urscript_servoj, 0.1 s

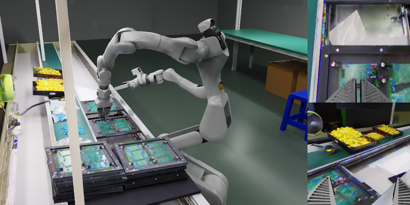R joints -78 0 1 -125 0 -46 -1, 512 -250 108, 94 -4 -33, -4 -100 2, 118. L joints -43 34 141 -91 -102 37 -9, 423 149 20, 18 -22 -96, -76 -65 0, 7. Base. Camera -537 1758 806, 34 -87 -34, -93 -36 0
servoj([-1.3603, -0.0028, 0.0155, -2.1730, -0.0074, -0.7989, -0.0211]) # right
rq_move(5) # right
servoj([-0.7444, 0.5851, 2.4597, -1.5810, -1.7831, 0.6446, -0.1550]) # left
rq_move(240) # left
set_base([0.000, 0.000, 0.0000])

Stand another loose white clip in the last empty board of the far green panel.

servoj([-0.7885, 0.7191, 2.5166, -1.6980, -1.7102, 0.5727, -0.1438]) # left
rq_move(255) # left
set_base([0.000, 0.000, -0.0001])
